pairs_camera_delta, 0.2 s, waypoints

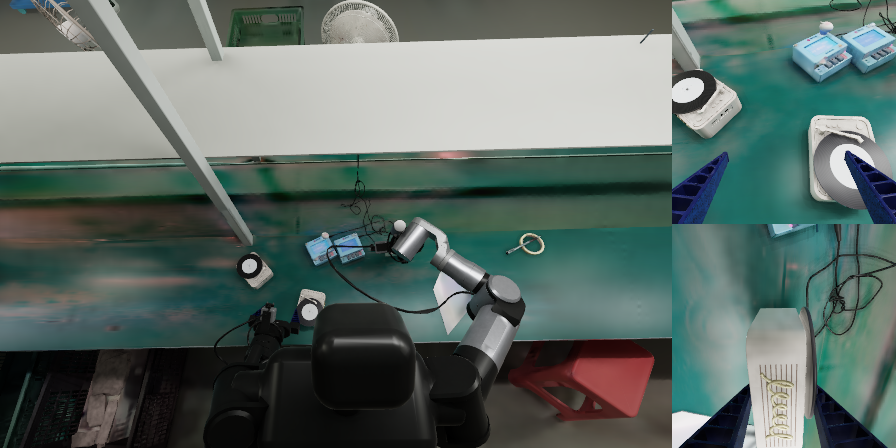R 246 87 1188, 1 18 98, -9 -98 18, 49. L -192 293 1093, 14 -51 85, 99 13 -8, 103. Camera 1254, -2 -43 -90

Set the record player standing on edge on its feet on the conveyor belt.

R: position x=+10 y=-27 z=+8 rotation rx=+7.4 ry=-0.8 rz=+0.7 grip=-42
